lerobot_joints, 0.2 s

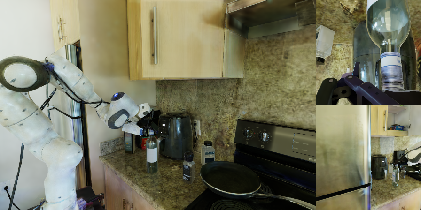R joints 20 -30 -21 -164 3 181 -18, 502 22 265, 70 15 -70, -21 98 0, 88. Camera -46 -736 565, 61 78 -14, 79 -62 -1
{"j1.pos": 20.4, "j2.pos": -30.1, "j3.pos": -20.7, "j4.pos": -163.9, "j5.pos": 2.8, "j6.pos": 181.0, "j7.pos": -18.4, "grip.pos": 100}

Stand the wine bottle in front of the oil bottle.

{"j1.pos": 20.5, "j2.pos": -30.1, "j3.pos": -20.7, "j4.pos": -163.9, "j5.pos": 2.8, "j6.pos": 181.1, "j7.pos": -18.4, "grip.pos": 95}
